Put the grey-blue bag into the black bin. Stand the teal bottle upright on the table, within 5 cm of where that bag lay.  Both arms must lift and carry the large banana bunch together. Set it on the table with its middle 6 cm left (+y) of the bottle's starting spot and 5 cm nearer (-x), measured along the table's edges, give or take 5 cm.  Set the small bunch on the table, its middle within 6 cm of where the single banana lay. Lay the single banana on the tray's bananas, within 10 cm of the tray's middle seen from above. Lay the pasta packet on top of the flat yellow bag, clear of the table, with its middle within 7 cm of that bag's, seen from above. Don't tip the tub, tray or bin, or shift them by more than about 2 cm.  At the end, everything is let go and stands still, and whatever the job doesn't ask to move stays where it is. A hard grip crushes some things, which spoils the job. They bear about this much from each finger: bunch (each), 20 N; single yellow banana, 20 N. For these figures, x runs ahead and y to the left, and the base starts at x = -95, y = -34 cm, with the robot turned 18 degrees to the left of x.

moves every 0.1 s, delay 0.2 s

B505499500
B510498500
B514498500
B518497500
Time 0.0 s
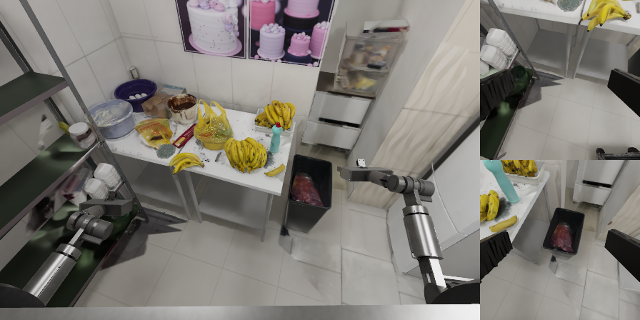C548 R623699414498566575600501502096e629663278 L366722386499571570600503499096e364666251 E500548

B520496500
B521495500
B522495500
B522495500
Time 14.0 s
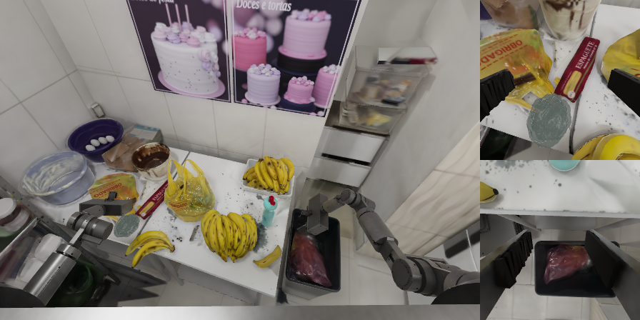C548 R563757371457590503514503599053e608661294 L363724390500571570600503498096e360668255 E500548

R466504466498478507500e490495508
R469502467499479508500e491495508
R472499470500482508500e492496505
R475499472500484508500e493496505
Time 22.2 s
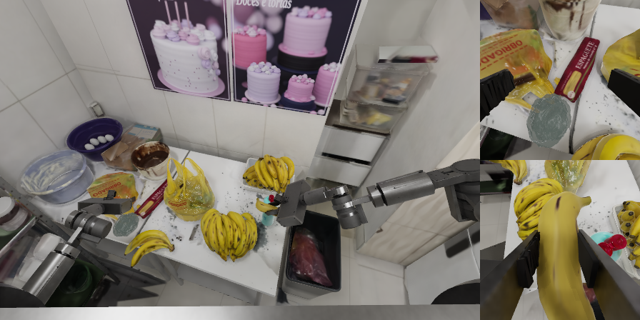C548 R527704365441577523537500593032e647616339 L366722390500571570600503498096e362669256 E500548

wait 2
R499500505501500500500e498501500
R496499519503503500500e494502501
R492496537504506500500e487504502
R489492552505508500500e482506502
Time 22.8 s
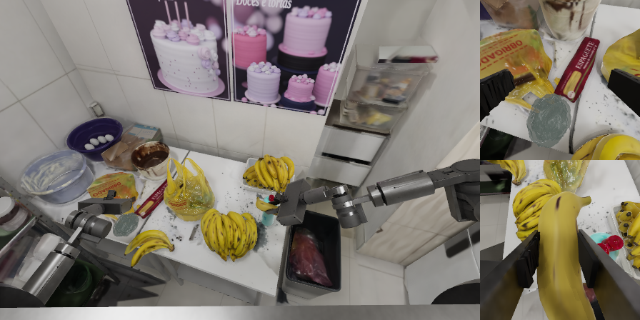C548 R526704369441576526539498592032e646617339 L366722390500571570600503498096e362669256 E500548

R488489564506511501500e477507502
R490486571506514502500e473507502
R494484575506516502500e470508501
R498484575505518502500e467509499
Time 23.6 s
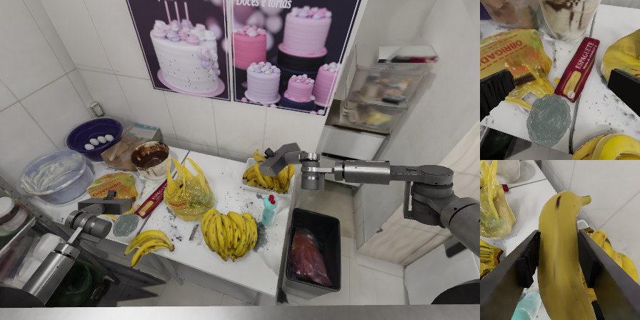C548 R524694425457570558573490567032e624622339 L366722390500571570600503498096e362669256 E500548

R522511531495518502500e468508493
R523517521494516502500e472507492
R521520512493514502500e475506493
R517519505494511501500e479505493
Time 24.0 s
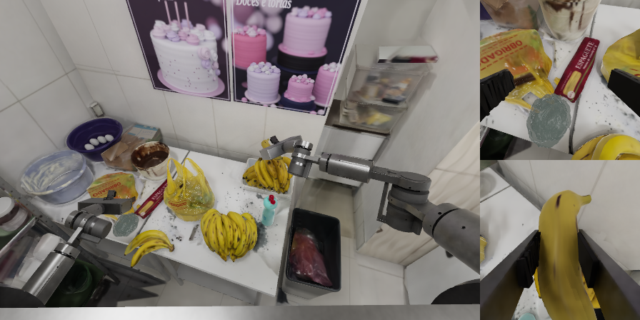C548 R535697443475572564591496541032e610626336 L366722390500571570600503498096e362669256 E500548

R512516501496508500500e485504495
R507510499497505500500e492502497
R502504499e498501499
hold
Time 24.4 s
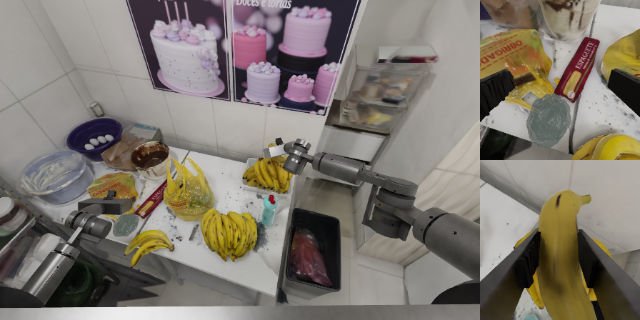C548 R541704444482577562596500528032e603627334 L366722390500571570600503498096e362669256 E500548

hold
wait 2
R501506500
R501512500
R501514500
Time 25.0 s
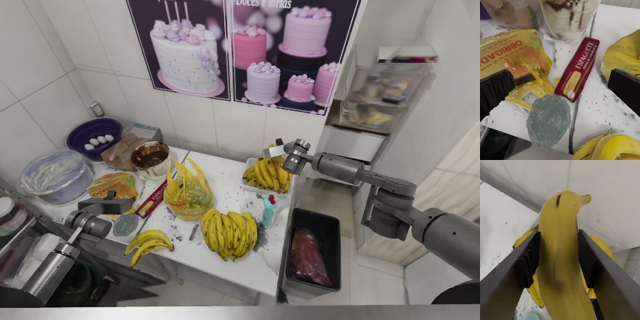C548 R541705444482577561596500528032e601627334 L366722390500571570600503498096e362669256 E500548

R501514500500499501500
R501512500
R501508500
R499505499
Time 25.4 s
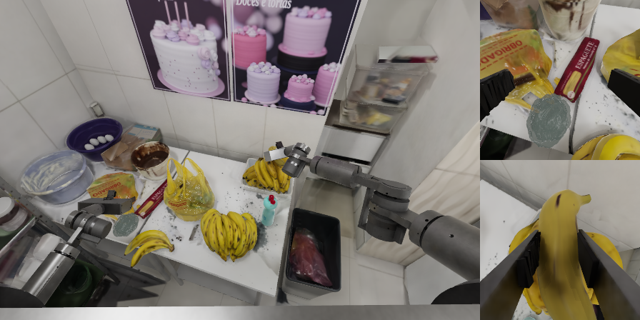C548 R542710445481577561596501529032e598628332 L366722390500571570600503498096e362669256 E500548

R499505499
R500506500
R500503500500500499523
R500501499500500499523
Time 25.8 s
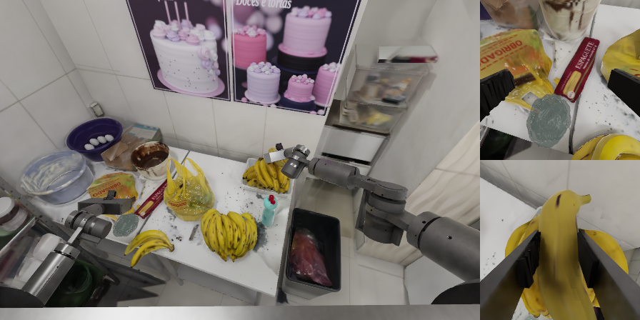C548 R542713445481577561596501529032e596628331 L366722390500571570600503498096e362669256 E500548

R500500500500500500507
hold
hold
hold
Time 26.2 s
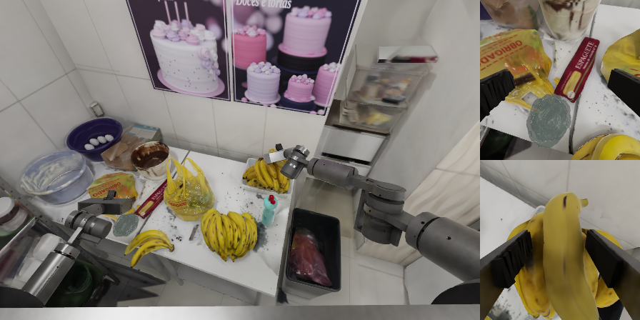C548 R542713444482577561596500529055e597629332 L366722390500571570600503498096e362669256 E500548

R501496496
R502492492
R504491492
R504490492
R504490492500500500540
R504490492500500500540
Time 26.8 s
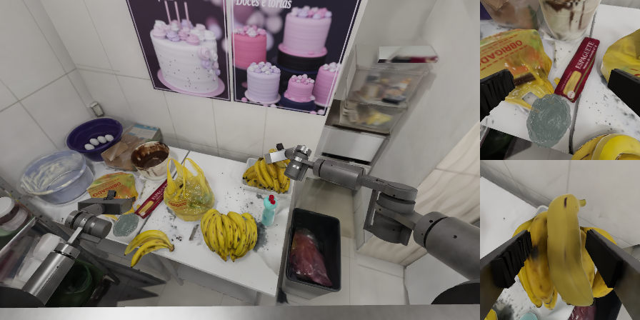C548 R542708441482577561596500529055e606630333 L366722390500571570600503498096e362669256 E500548

R503490492500500501516
R503491492
R502495496e506505497
Re499504497
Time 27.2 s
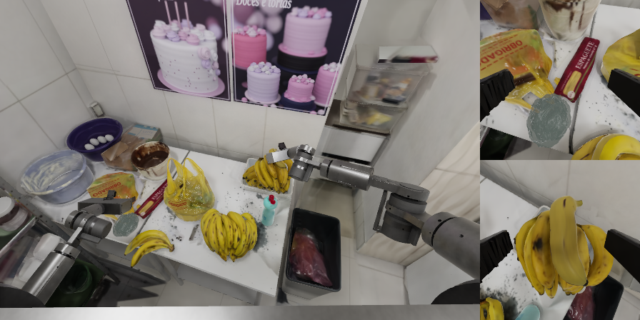C548 R544704437481577561596500529095e612632333 L366722390500571570600503498096e362669256 E500548

hold
hold
hold
L501510499496501500500e497500507
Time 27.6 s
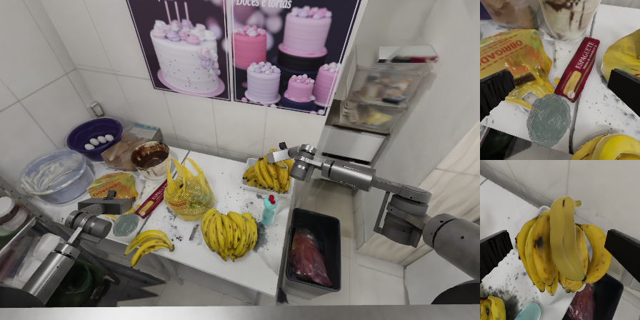C548 R544703437481577561596501529095e613632332 L366722390500571570600503498096e361669257 E500548

L501534496487504501500e491498524
L496555490476506502500e483495542
L486560480470507503500e478490552
L476550473469507502500e477486551
L473533472473504501500e480486543
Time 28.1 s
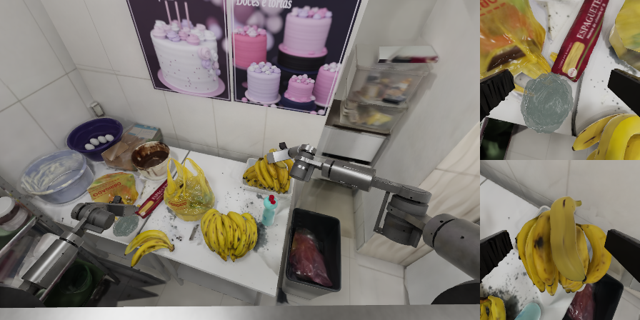C548 R544703437481577561596501529095e613632332 L364744384503590543599502489096e356667270 E500548

L480515482484502501500e487490527
L491504494494501501500e494496510
L498501500
hold
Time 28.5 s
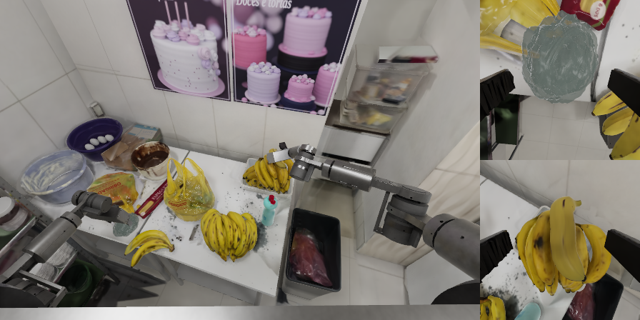C548 R544703437481577561596501529095e613632332 L356753375503599517599500484096e350663283 E500548

hold
hold
L501506501
L501512502
L502514502
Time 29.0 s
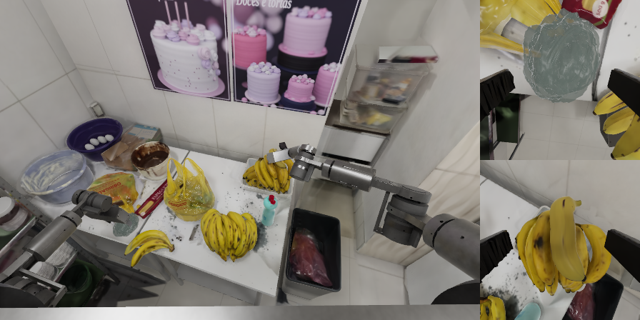C548 R544703437481577561596501529095e613632332 L356753376503599517599500484096e350662284 E500548

L502514502501500499500
L501508501
L500508500
L501512502
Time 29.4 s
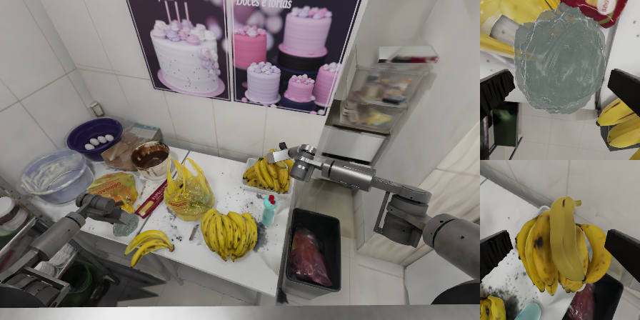C548 R544703437481577561596501529095e613632332 L357759376503598518599499484096e352662285 E500548

L501514502
L501514502
L501514502
L501509502
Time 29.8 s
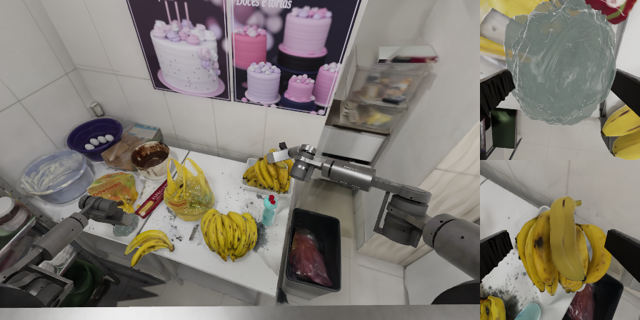C548 R544703437481577561596501529095e613632332 L357764377503598518599499484096e353662287 E500548

L500505501
L500505501
L500504501500500500490
L501501500500500500490
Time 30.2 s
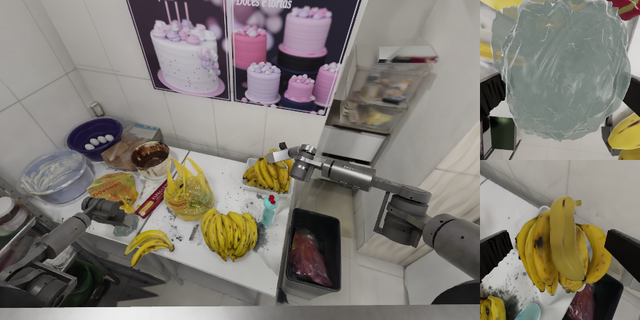C548 R544703437481577561596501529095e613632332 L357767378503598518599499484096e354662289 E500548

L501500500500500500481
L500501500500500500481
L500501500500500500481
L500500500500500500481
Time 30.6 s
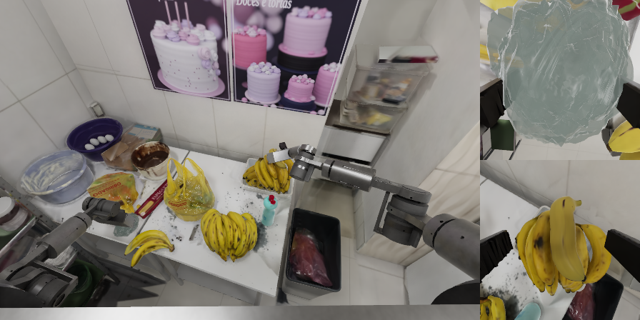C548 R544703437481577561596501529095e613632332 L357768378504598518599499484072e355662289 E500548

L500500500500500500481
L500501500500500500481
L500501500500500500481
L500500500500500500481
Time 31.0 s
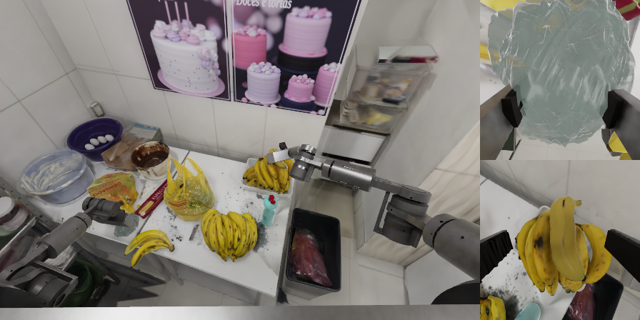C548 R544703437481577561596501529095e613632332 L357768378504598518599499484041e355662289 E500548

L500500500500500500481
L500500500500500500482
L500500500500500500486
L500501500500500500488
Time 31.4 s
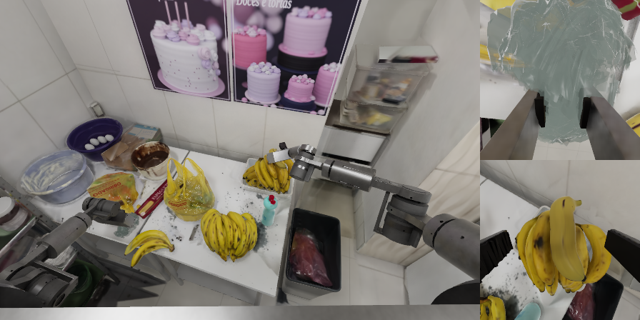C548 R544703437481577561596501529095e613632332 L357768378504598518599499484015e355662289 E500548

L500501500500500500494
L500500500500500501494
L500498500500500501493
L500496500
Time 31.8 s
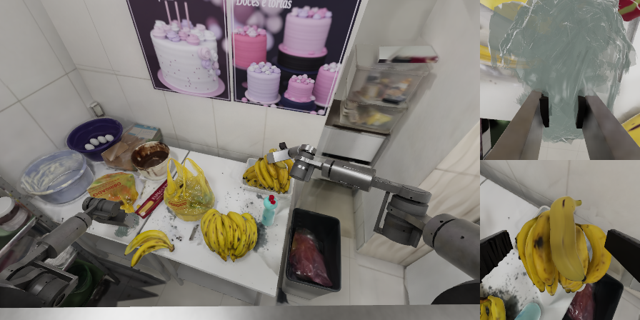C548 R544703437481577561596501529095e613632332 L357768378503598518599500484015e355662289 E500548

L502492499
L504489498
L505488498
L505488498
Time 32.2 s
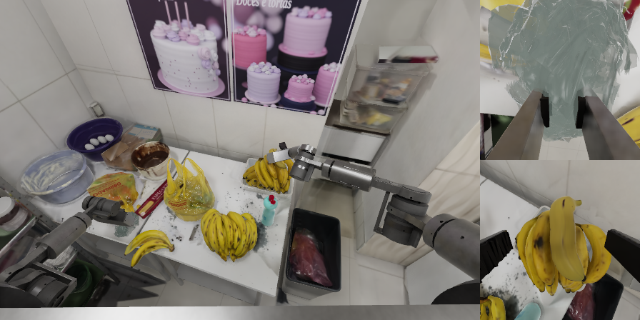C548 R544703437481577561596501529095e613632332 L358765378503598518599500484014e354662288 E500548

L505488498
L505488498
L503493499
L503493499
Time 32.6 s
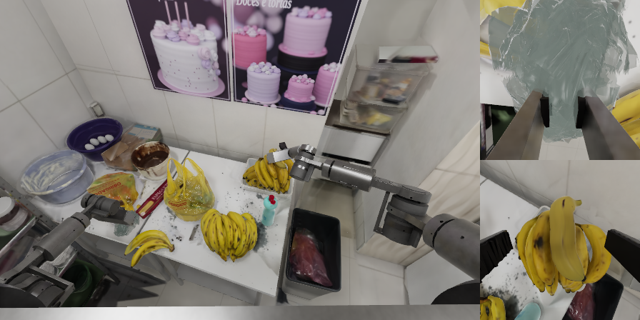C548 R544703437481577561596501529095e613632332 L361759377503598518599500484014e354663285 E500548

L504489499
L505488499
L506488498
L506488498
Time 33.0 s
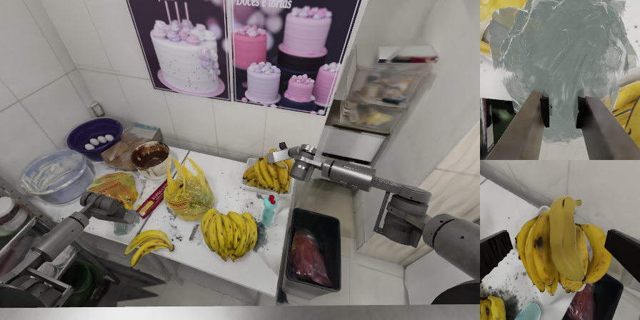C548 R544703437481577561596501529095e613632332 L362755376503598518599500484014e353663284 E500548

L505488498
L503493499
hold
hold
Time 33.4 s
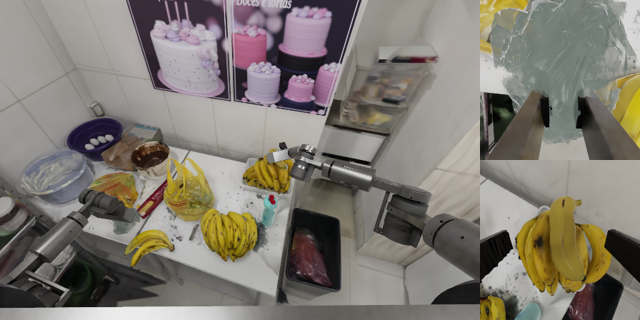C548 R544703437481577561596501529095e613632332 L364750375503598518599500484014e353663283 E500548

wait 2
L520494502500503499490e507501502
L572476503501512497490e525504505
L628451501504522495490e546505506
L657428491507528494490e559504506
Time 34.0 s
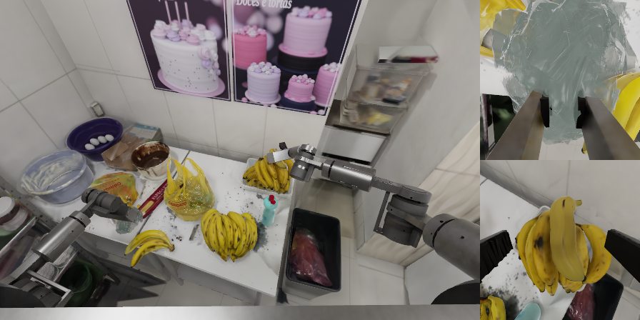C548 R544703437481577561596501529095e613632332 L378746376506598518597498476014e359664283 E500548

L593454492505516496490e536501503
L584451486505515496490e534499503
L603432475507519495490e544497503
L577446479506514495490e534497501
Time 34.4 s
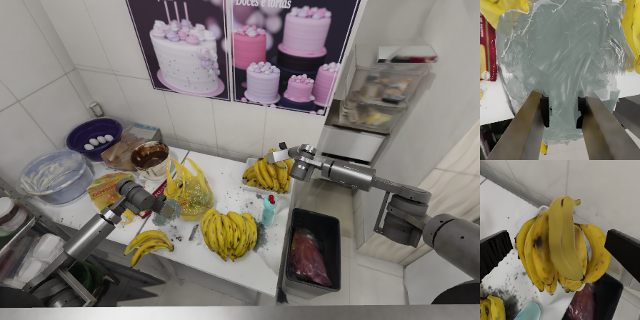C548 R544703437481577561596501529095e613632332 L428721371518596522585496447014e376665285 E500548

L529479491502506498490e513499500
L505496499
hold
hold
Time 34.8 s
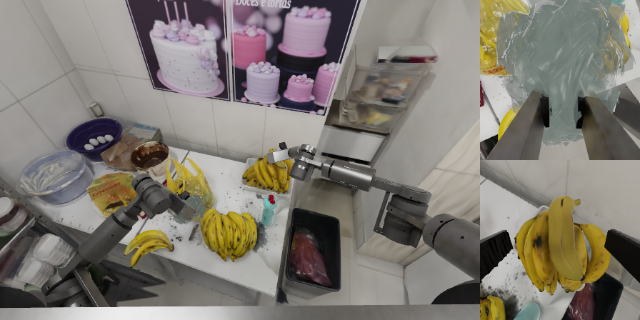C548 R544703437481577561596501529095e613632332 L447707366525594524577495437014e386664286 E500548

hold
L505502500e501500500
L520505497501503499490e504499501
L538509492501506498490e507498503
L553514486501509498490e510496506
L565519479502511497490e513495508
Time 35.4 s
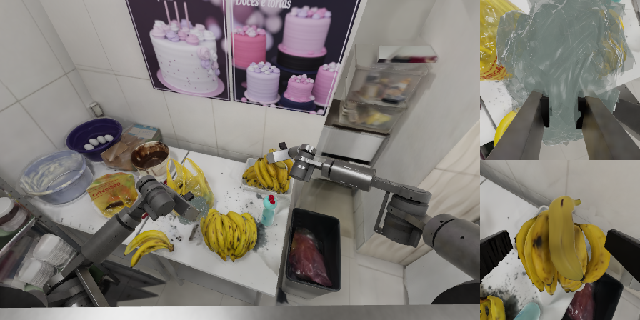C548 R544703437481577561596501529095e613632332 L456709364528593523574494433014e388663287 E500548

L571523472501512497490e516494508
L572528465501512497490e519492509
L570532460501512497490e520492509
L562536457501512498490e522491509
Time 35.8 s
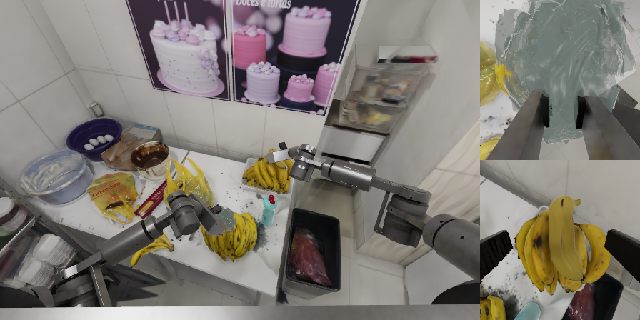C548 R544703437481577561596501529095e613632332 L487719353537591520561492421014e394660291 E500548

L553538459502511498490e522490508
L543540462502510499490e523490507
L533539468502509500490e523489506
L524536477503507499490e522490505
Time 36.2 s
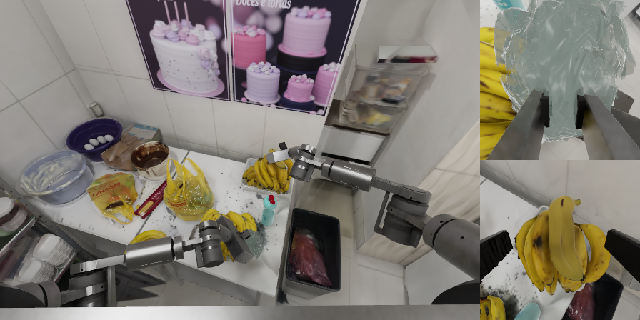C548 R544703437481577561596501529095e613632332 L511736335543589515547492412014e404656294 E500548

L517532486504506499490e519491504
L511527493505505500490e518491503
L507521499505504500490e515493502
L505516502504503499490e512494501
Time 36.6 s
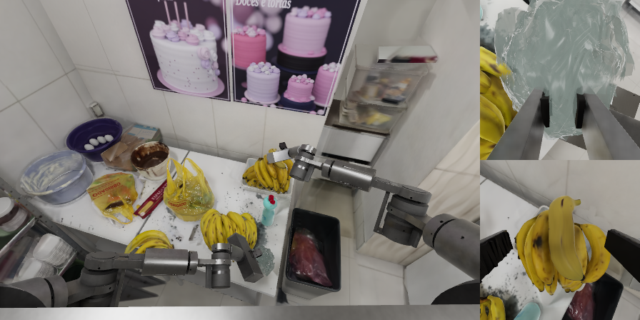C548 R544703437481577561596501529095e613632332 L519748328545588515539495408014e411652295 E500548

L503510504502502499490e508496500
L501505503e505498500
L501502501e502499500
hold
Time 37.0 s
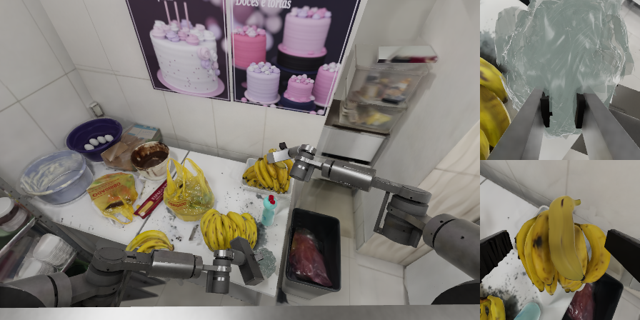C548 R544703437481577561596501529095e613632332 L521754329547587517535499407014e416650296 E500548

hold
hold
hold
hold
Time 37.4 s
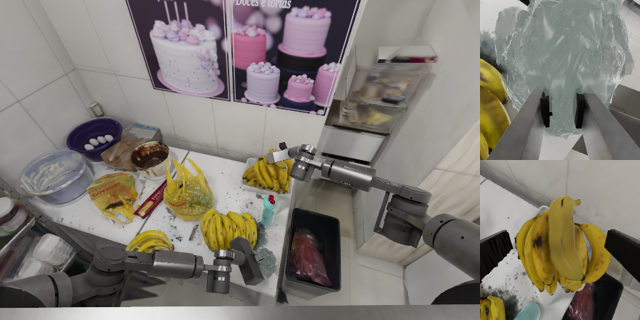C548 R544703437481577561596501529095e613632332 L521755329547587517535499406014e417650295 E500548

L500506501501500500490
L500512501
L501514499
L501514500
L501512500
L501508499
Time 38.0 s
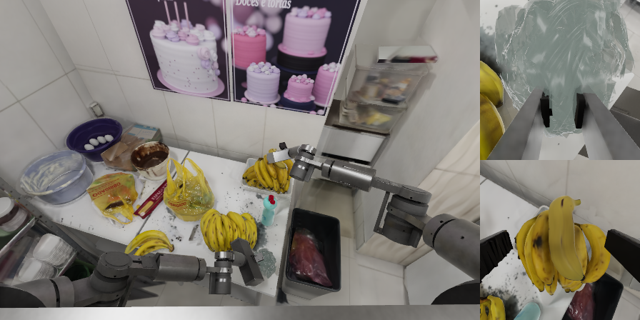C548 R544703437481577561596501529095e613632332 L521760329547587518536500407014e422649291 E500548

L501505499501500500492
L500505499501500500495e508497496
L500505499500500500495e509495498
L500502501500501500540
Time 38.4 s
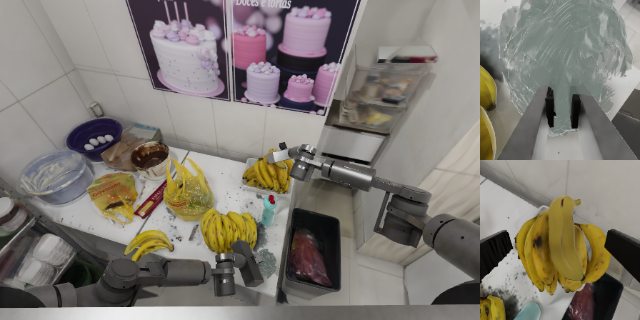C548 R544703437481577561596501529095e613632332 L521763329547586518536500407010e428647287 E500548

L501500501500501500540
L500501501500500500540
L500500500501500500540
L500500500501500500531
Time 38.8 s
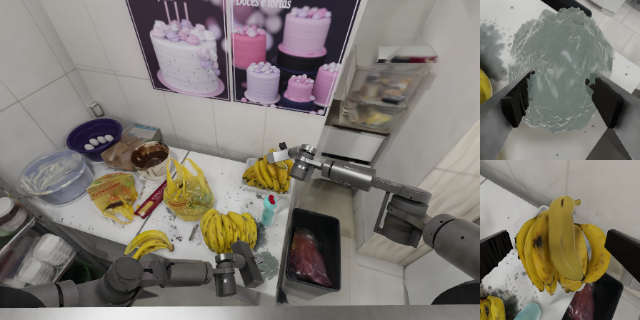C548 R544703437481577561596501529095e613632332 L521764329547586518536500407065e430646287 E500548

L500501499499500500512
hold
hold
hold
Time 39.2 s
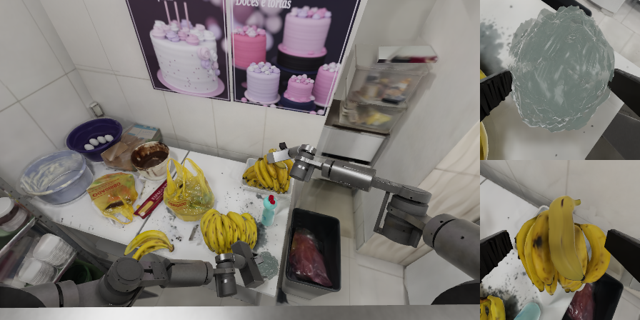C548 R544703437481577561596501529095e613632332 L521764329547586518535500406096e430646287 E500548

hold
L497495499
L494490498
L492486500e462513522
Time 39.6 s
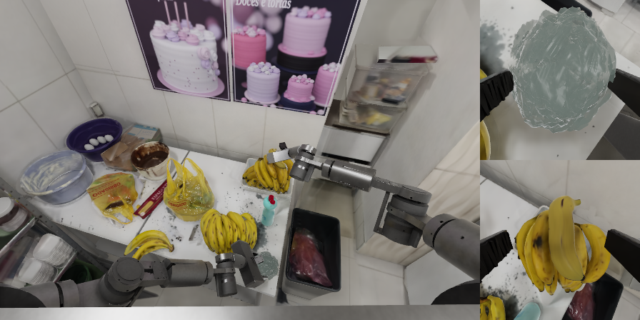C548 R544703437481577561596501529095e613632332 L521763328547587518535500406096e427647289 E500548

L492488499
L493490497
L493490497
L492490497
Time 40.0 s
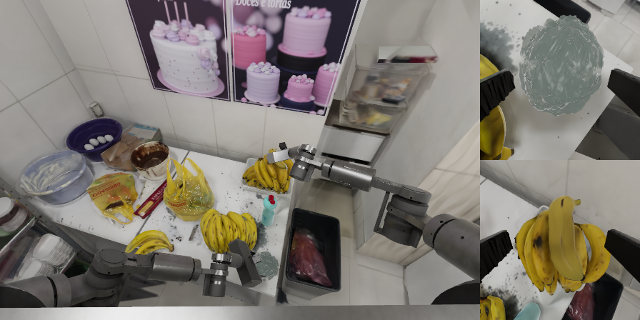C548 R544703437481577561596501529095e613632332 L518757328547586518535500406096e414651296 E500548

L492490496
L495494497
L498500498
L499502498
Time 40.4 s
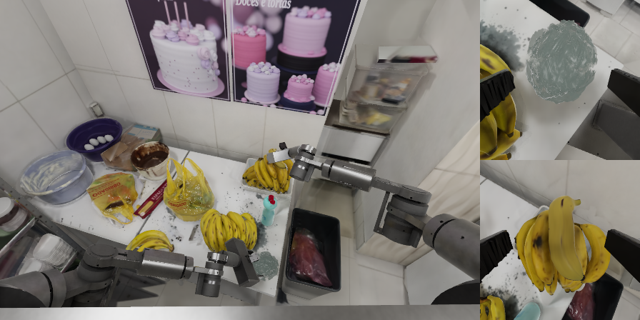C548 R544703437481577561596501529095e613632332 L516753327547586518535500407096e408652299 E500548

L499502498
L499502497
L499502497
hold
hold
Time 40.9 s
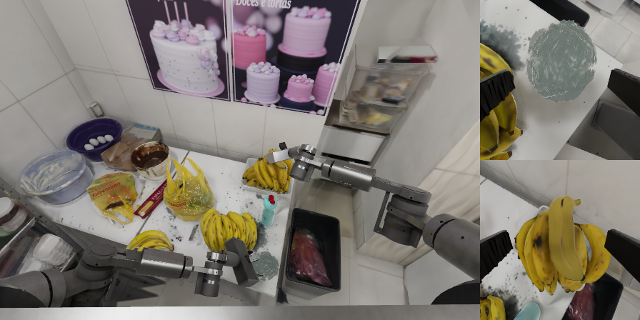C548 R544703437481577561596501529095e613632332 L515753327547586518535500406096e407652299 E500548

hold
hold
L500498502e500501499
L501494507501499500500e499501500
L501487512501498500500e498500501
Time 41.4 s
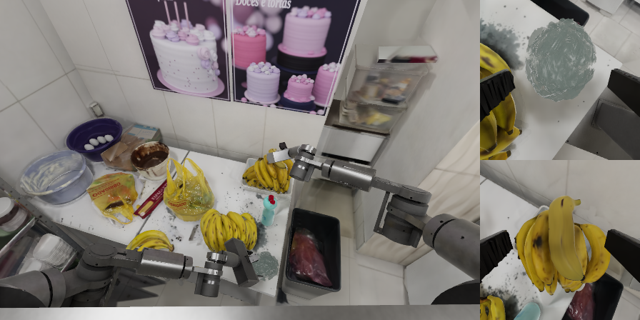C548 R544703437481577561596501529095e613632332 L515753328547586518535500406096e407652299 E500548

L500480519501497501500e497500502
L499475526501496501500e497500503
L497469531502496500500e495501503
L492465536502496501500e493501503
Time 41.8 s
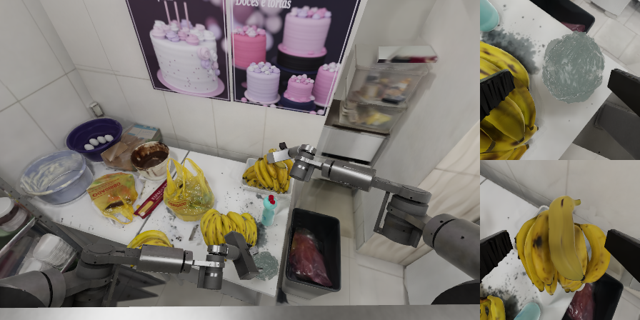C548 R544703437481577561596501529095e613632332 L515745336545587521539503408096e406652300 E500548

L486463540501495501500e494501503
L481461543500494501500e493502502
L474461545499493502500e494502502
L468460545499493502500e494502501
